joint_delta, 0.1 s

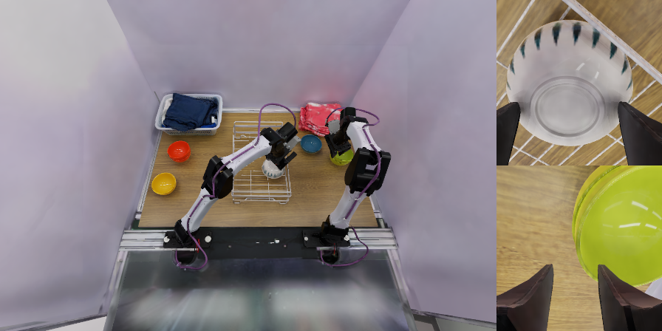R joints -11 113 94 -58 1 -29, 387 -399 98, 22 -6 -97, 28 -95 13, 34. L joints -51 135 131 -62 -1 0, 333 -95 110, 26 -30 -92, -77 -64 -1, 75. Camera -165 49 952, 49 -1 -87, -1 -100 1

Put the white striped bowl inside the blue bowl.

R500468524480495501499 L500486476524507502499
